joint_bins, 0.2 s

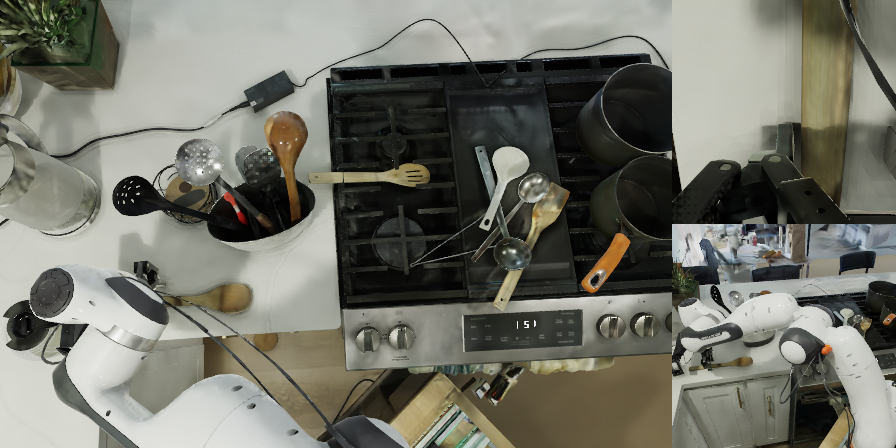R joints 4 37 9 -79 -8 116 146, 714 130 11, 0 -3 -100, 75 -66 2, 50. Camera 422 -114 942, 16 -15 -98, -69 -73 0

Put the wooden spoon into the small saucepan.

128 128 128 128 128 128 128 29
